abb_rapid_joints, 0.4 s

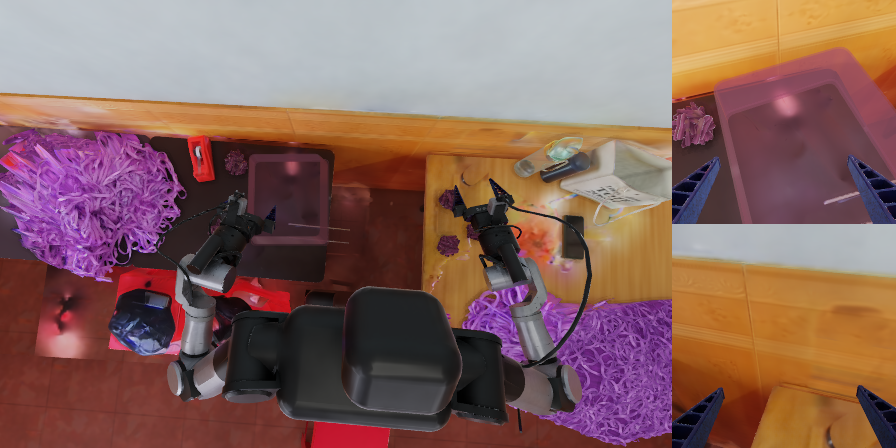R joints 16 -55 -2 -122 -37 15 -77, 439 -323 223, 92 25 -29, 27 -96 3, 103. L joints 25 37 27 -142 57 60 96, 336 318 219, 77 -22 -60, -26 -96 2, 103. Camera 195 70 1154, 10 1 -100, 8 -100 0
T_ROB_R: MoveAbsJ [16.1,-55.4,-1.5,-122.1,-36.6,15.2,-76.6], vmax, fine, tool0;
T_ROB_R: g_MoveTo 103.4;
T_ROB_L: MoveAbsJ [25.3,37.0,26.5,-142.3,56.6,59.5,95.6], vmax, fine, tool0;
T_ROB_L: g_MoveTo 103.4;

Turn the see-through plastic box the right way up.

T_ROB_R: MoveAbsJ [11.2,-51.2,1.4,-126.8,-37.1,26.9,-72.2], vmax, fine, tool0;
T_ROB_R: g_MoveTo 47.2;
T_ROB_L: MoveAbsJ [24.0,37.5,28.3,-136.6,63.4,59.5,94.3], vmax, fine, tool0;
T_ROB_L: g_MoveTo 47.7;
